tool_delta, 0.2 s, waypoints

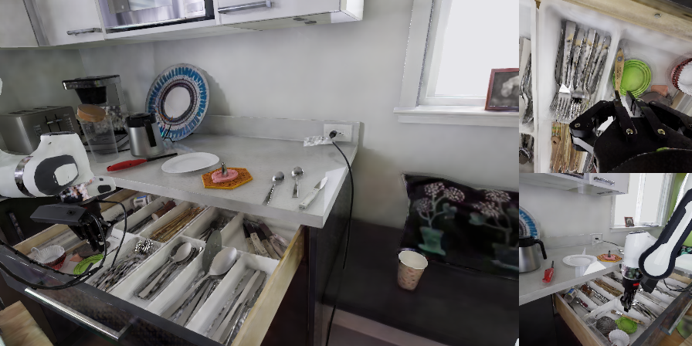R -505 494 669, -1 100 1, -98 -1 20, 19. Camera 399, -2 39 92, 100 6 0

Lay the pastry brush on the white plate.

R503498532501501501499
